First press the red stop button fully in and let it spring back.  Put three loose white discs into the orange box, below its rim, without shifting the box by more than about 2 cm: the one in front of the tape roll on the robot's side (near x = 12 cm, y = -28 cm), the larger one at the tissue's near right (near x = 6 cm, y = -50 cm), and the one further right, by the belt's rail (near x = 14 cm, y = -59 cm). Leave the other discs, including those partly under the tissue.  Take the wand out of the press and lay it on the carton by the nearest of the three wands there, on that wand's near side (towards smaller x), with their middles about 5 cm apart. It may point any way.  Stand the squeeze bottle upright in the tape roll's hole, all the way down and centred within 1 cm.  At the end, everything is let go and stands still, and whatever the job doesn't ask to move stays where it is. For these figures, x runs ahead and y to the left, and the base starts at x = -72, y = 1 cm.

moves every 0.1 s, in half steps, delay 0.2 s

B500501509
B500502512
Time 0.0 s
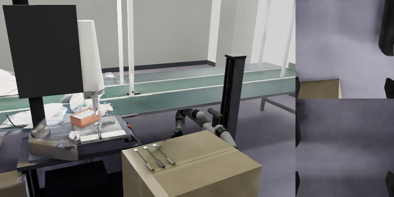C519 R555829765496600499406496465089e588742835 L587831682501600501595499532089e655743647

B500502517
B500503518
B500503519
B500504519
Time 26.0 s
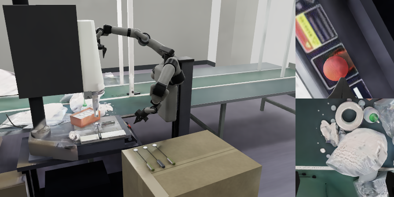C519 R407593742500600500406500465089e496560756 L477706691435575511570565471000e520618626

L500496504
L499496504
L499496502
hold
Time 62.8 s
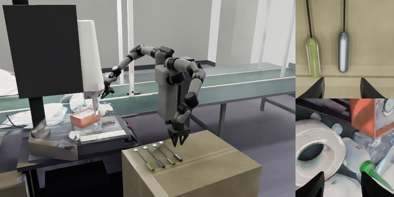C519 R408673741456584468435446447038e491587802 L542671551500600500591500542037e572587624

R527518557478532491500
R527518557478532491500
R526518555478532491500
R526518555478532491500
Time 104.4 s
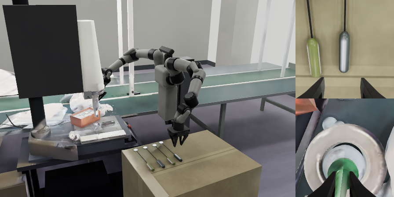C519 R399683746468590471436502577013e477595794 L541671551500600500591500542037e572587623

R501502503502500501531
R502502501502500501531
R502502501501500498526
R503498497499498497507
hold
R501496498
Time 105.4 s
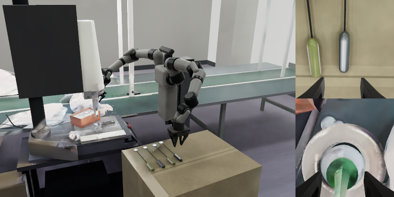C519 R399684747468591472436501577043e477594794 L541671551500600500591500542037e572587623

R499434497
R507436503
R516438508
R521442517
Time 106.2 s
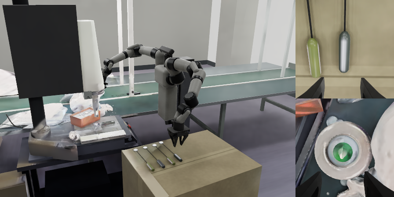C519 R402663751467590472436500577043e485586797 L541671551500600500591500542037e572587623

R507502498
R507502498
R507500498
R504500500
hold
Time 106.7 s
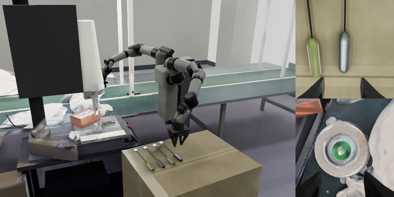C519 R402663751467590472436500577043e486585798 L541671551500600500591500542037e572587623

hold
hold
hold
hold
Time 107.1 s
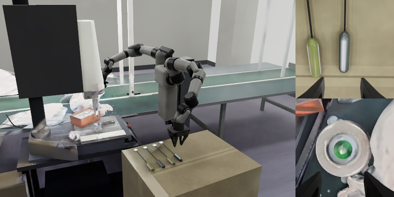C519 R403663751468590472436501577043e486585798 L541671551500600500591500542037e572587623

hold
hold
hold
hold
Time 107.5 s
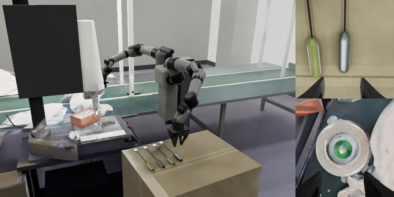C519 R403663751468590472436501577043e486585798 L541671551500600500591500542037e572587623

hold
hold
hold
hold
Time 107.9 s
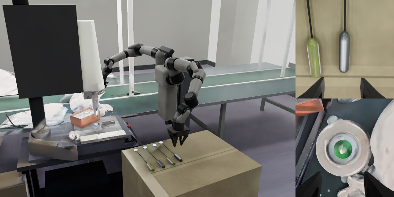C519 R403663751468590472436501577043e486585798 L541671551500600500591500542037e572587623

done
